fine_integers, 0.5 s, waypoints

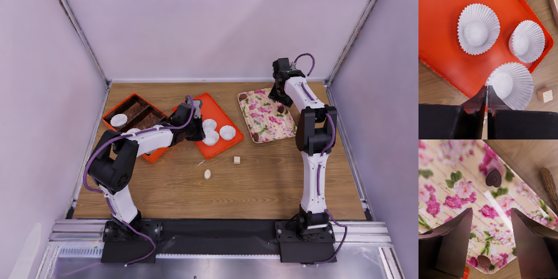R 536 -284 96, 46 -31 -83, -56 -83 0, 52. L 374 61 82, 59 -42 -69, -27 -91 32, 3. Camera -192 11 952, 53 2 -85, 1 -100 -2
53601,-28421,9596,27237,-8402,8290,5180,37357,6071,8199,25604,-2007,9348,290

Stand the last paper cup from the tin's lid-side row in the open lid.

56057,-30199,6587,26622,-8509,9202,5174,37704,6491,8150,25694,-1480,9684,112
